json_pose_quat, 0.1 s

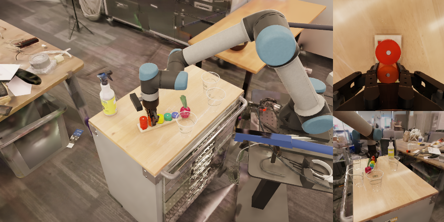R 660 242 37, -1 -1 -100, 65 -76 0, 34. Camera 356 1050 964, 20 -68 -71, -96 -28 0
{"arm": {"position": [0.660, 0.242, 0.037], "rotation": [0.002, 0.937, 0.348, -0.005], "gripper": 0.034}}

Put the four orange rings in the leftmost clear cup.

{"arm": {"position": [0.661, 0.242, 0.061], "rotation": [0.002, 0.937, 0.349, -0.003], "gripper": 0.024}}
